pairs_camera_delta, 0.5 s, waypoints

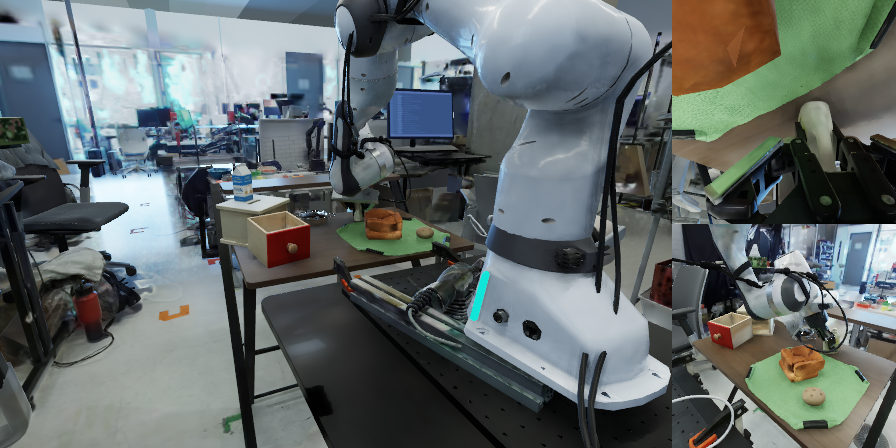R 78 -39 1205, 9 66 74, -98 -6 18, 27. Camera 350, 0 -95 -30

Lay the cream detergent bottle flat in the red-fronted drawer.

position x=-13 y=-62 z=-59 rotation rx=-7.2 ry=+0.1 rz=+4.7 grip=-27
